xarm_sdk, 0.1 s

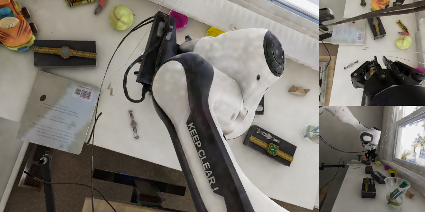R 544 223 84, 2 46 -89, 100 -7 -2, 28. Camera 388 282 709, 11 -19 -98, 19 -96 21
arm.set_servo_cartesian([544.0, 223.3, 84.0, -178.8, -27.7, 85.4])
arm.set_gripper_position(272)

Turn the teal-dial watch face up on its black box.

arm.set_servo_cartesian([553.4, 268.0, 83.7, -180.1, -40.6, 91.4])
arm.set_gripper_position(268)
